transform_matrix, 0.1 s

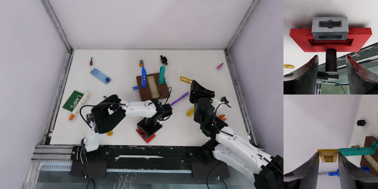R 290 -223 248, 97 -22 -10, -12 -6 -99, 31. L 107 30 29, -11 12 -99, -74 -67 0, 44. Camera -185 27 990, 49 1 -87, 1 -100 -1
right matrix: -0.215 -0.122 0.969 0.290 -0.973 -0.065 -0.224 -0.223 0.090 -0.990 -0.105 0.248; gripper: 0.031
left matrix: 0.660 -0.743 -0.109 0.107 -0.734 -0.669 0.119 0.030 -0.161 0.002 -0.987 0.029; gripper: 0.044

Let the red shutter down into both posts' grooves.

right matrix: -0.217 -0.121 0.969 0.290 -0.972 -0.064 -0.226 -0.223 0.090 -0.991 -0.104 0.248; gripper: 0.000
left gripper: 0.000
